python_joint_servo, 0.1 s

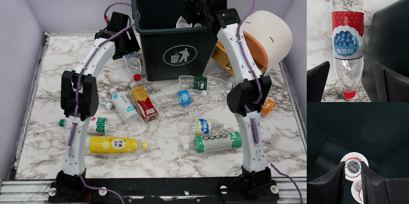R joints 16 140 153 -39 -12 -8, 616 -102 270, 79 44 -43, 50 -87 3, 25. L joints -16 135 122 -38 -4 -35, 566 138 104, 63 -10 -77, 23 -93 30, 71. Camera -168 36 974, 48 0 -87, -1 -100 0
right.servo_j([0.275, 2.436, 2.671, -0.678, -0.204, -0.141])
right.gripper.move(0.025)
left.servo_j([-0.280, 2.357, 2.138, -0.662, -0.071, -0.603])
left.gripper.move(0.071)

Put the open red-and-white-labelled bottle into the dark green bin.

right.servo_j([0.272, 2.444, 2.676, -0.638, -0.230, -0.111])
right.gripper.move(0.045)
left.servo_j([-0.272, 2.369, 2.146, -0.655, -0.078, -0.589])
left.gripper.move(0.070)
